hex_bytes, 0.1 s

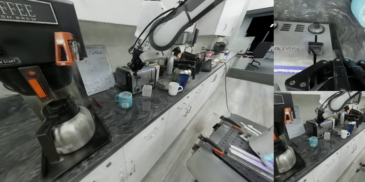R -18 183 557, -24 93 30, -79 0 -62, 0. Camera 368, -1 49 87, 100 2 0

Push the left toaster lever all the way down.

7F17CE7FE7FE7EC804FFA
